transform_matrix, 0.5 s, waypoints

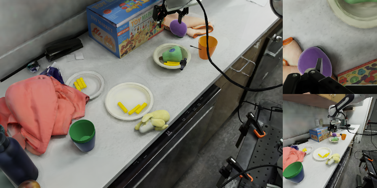R 659 -290 94, 2 -3 -100, 65 76 -1, 88. Camera 247 611 802, 34 -55 -77, -86 -52 -1
matrix: -0.760 0.649 0.025 0.659 0.649 0.760 -0.033 -0.290 -0.040 -0.009 -0.999 0.094; gripper: 0.088

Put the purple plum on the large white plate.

matrix: -0.759 0.651 -0.006 0.649 0.651 0.759 -0.002 -0.371 0.003 -0.005 -1.000 0.089
